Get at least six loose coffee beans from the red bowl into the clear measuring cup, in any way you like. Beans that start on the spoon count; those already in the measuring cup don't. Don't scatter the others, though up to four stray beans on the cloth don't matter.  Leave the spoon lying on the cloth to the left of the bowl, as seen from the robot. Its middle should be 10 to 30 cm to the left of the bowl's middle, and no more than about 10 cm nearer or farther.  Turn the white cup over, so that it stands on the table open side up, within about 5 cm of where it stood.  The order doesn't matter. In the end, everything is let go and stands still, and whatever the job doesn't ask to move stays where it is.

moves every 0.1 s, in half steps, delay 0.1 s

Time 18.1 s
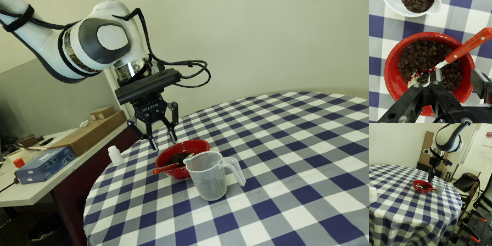C518 R469557390502600495404501473044e421416317

R486500475485550506500
R485500477485550506500
R487498482485552506500
R488498484485552506500
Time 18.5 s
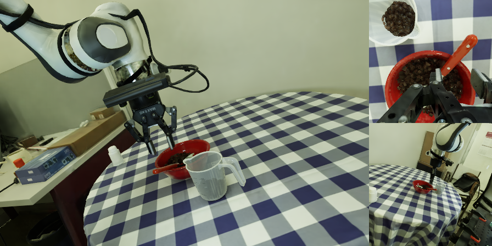C518 R467558385499599488400499501044e420415317

R490498486485552506500
R492500489487548506500
R493502495489536504500
R492504497489534504500
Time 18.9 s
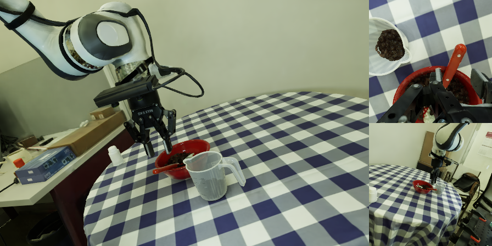C518 R466558381495598483403499524044e420415317

R493504495489536504500
R492504497489532504500
R496504499491528505500
R496506501491526505500
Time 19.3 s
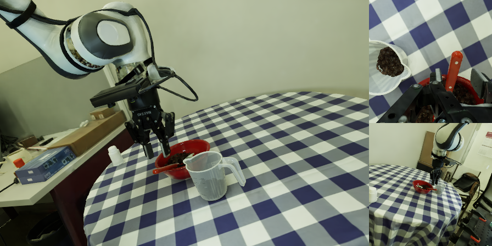C518 R465558379492598480408500540044e420415317

R497506506493518505500
R498506510493512505500
R498506512495506505500
R500506512495504505500
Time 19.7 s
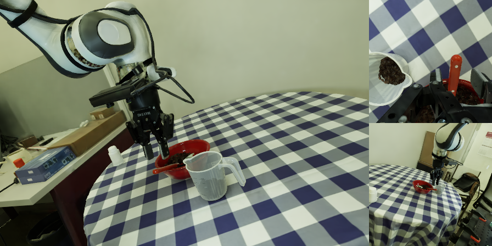C518 R465558377490597479412501548044e420415317

R500506512497504506500
R500506512497504506500
R502506512
R503504509
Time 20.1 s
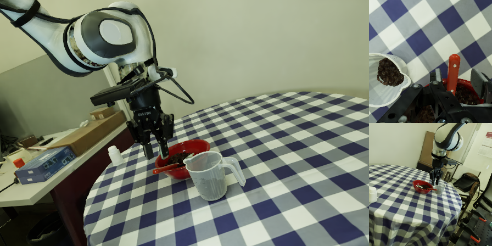C518 R464558378488597478414500550044e420416318

R501504504
hold
hold
R498496498
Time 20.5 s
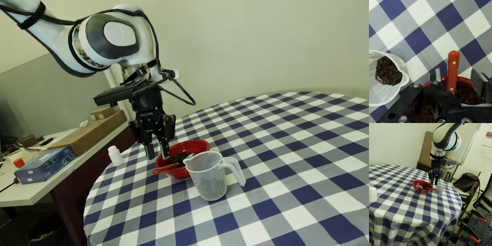C518 R465559379487597477414500551044e420417320

R498496498
R498496498
R498496498
R498496498
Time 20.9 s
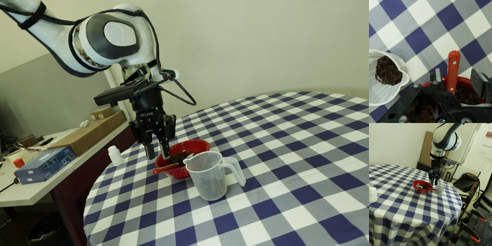C518 R465559379487597477414500550044e420417320

R498496498
R498496498
R495510493
R492524489
R490536486
R490544486
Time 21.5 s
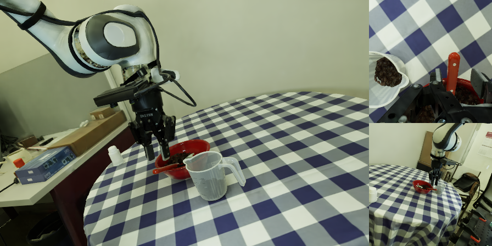C518 R464559378486596477413499550044e420417320

R495546493
R498544500
R499534504
R499526506
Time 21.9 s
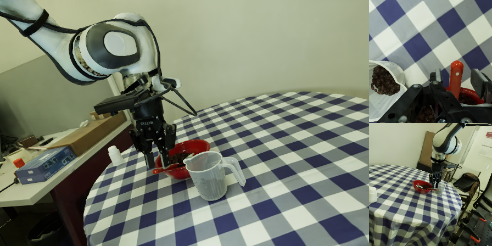C518 R463563376486596477414499550044e421418321

R499518506
R499516508
R499514508503498496460
R499514508503498496460
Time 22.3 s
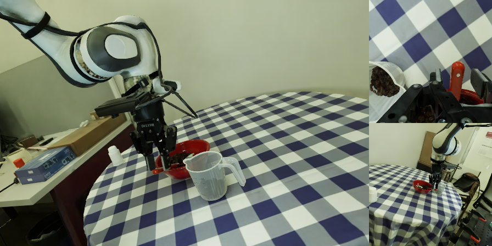C518 R463564376486596477414499550044e421419322

R499514504502500498460
R502510500500500498469
R502506498500500500478
R504504499500500500483
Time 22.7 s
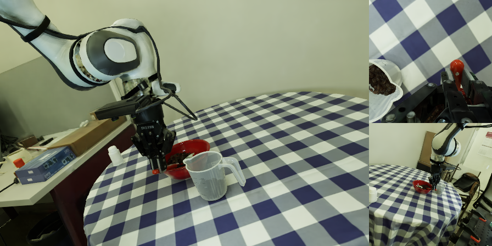C518 R463566377487597477413500549017e421419323

R504504499500500500483
R504504501500500500483
R504502501
R504502501
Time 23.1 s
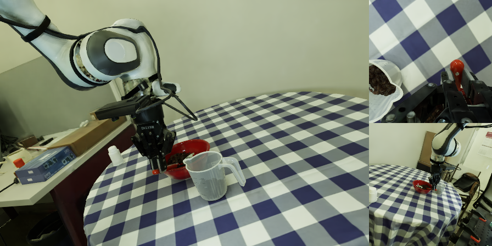C518 R463566377487597478413499550017e421419322

R504502501
R504502501
R504484501
R504466501
R505436495
R506408487
R505380468
R504362450
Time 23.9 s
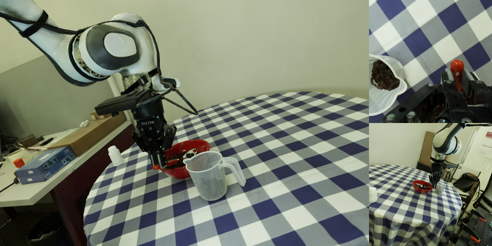C518 R465562377488597478413500549017e421417320

R502378425
R501398405496502501490
R495428408
R496450402493500503490
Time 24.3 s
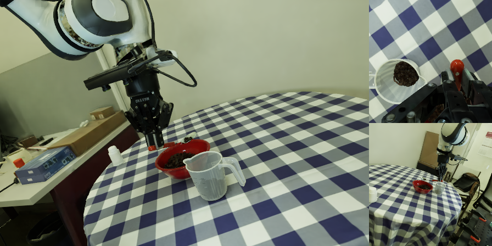C518 R468548370488597478412500548017e419411309

R497464398493498503490
R497470406495496503490
R500472403495494505490
R502472399497494506490
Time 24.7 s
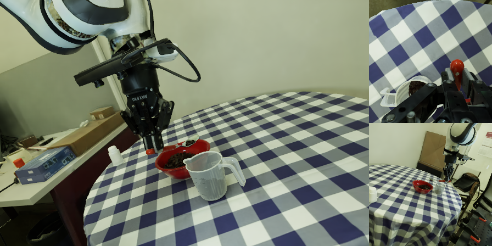C518 R470545358488596476412501548017e419408301

R501472409497494504490
R501472411497494504490
R497472420499494504490
R496474428499494504490
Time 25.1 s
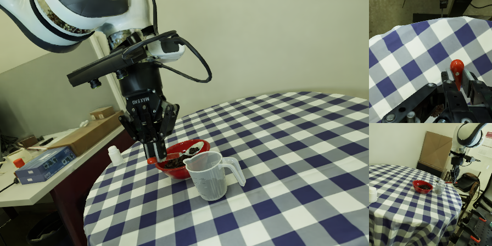C518 R473545346488596473411502546017e418406295

R494474436
R494476450
R493476458
R492478464
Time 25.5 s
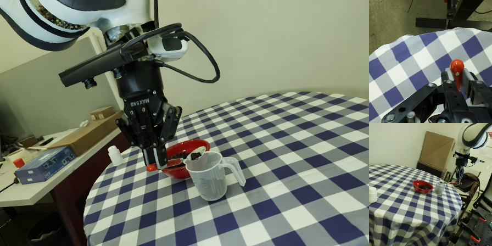C518 R474544339488595473410501545017e418405290

R493478466
R493480466499496504490
R495480467
R495480467
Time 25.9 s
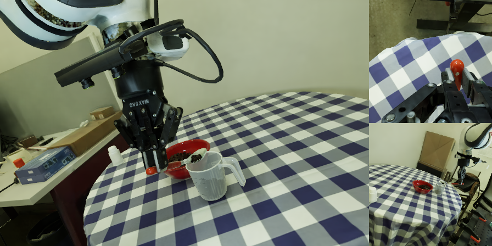C518 R475544335488595473410501544017e418404288

R493480470
R492478476
R489478480
R488480484
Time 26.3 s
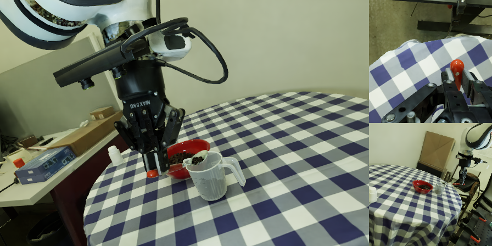C518 R475544333487595472410501543017e418404287

R488480484
R490480484
R490480484
R490482488
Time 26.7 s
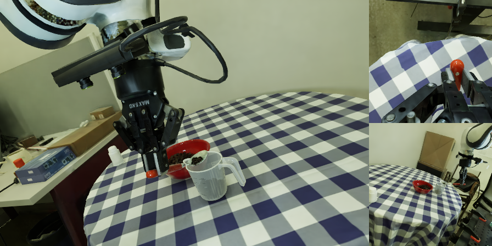C518 R475543333487595472410501543017e417404286

R491486492
R492492497
R496498501
hold
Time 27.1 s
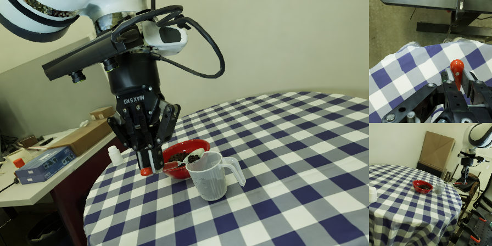C518 R474541331486595473410499543017e416403282

R502504502
R502504502
R504504501
R504504501
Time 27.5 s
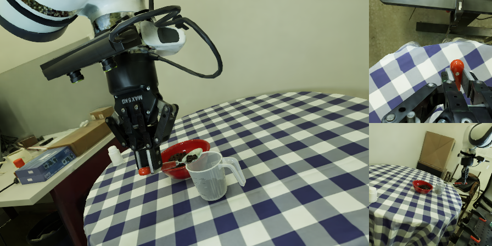C518 R473541331486595473410499543017e416403282

R504504501
R504504501
R504502501
R504502503
R504500503
R504500503
R503498505
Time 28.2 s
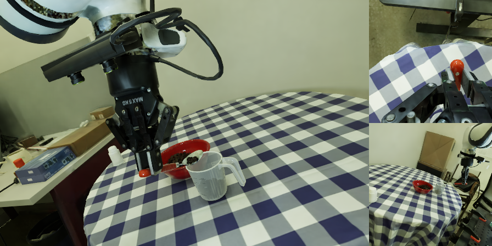C518 R473541331486595472410499543017e416403283

R504498503
hold
hold
hold
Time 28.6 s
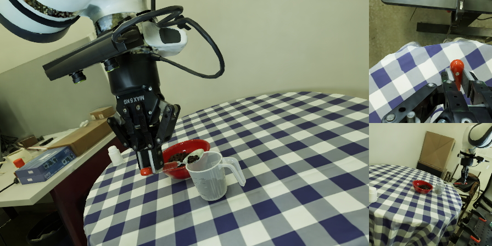C518 R474541331487595472410500543017e416403283

hold
R501494504491500503490
R504488511485500506490
R511480520474500512490
R514476529467502515490
R516474537463502518490
